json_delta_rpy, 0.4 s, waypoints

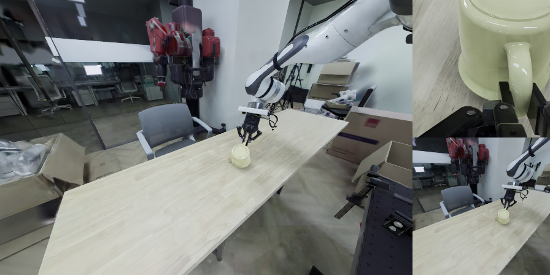R 611 -108 90, -19 53 -82, 94 33 -1, 17. Camera 292 397 459, 68 -53 -50, -62 -79 -1

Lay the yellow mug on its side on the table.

{"arm": {"position": {"x": -14.7, "y": 45.4, "z": 28.4}, "rotation": {"roll": -23.9, "pitch": -7.7, "yaw": 7.5}, "grip": 0.00}}
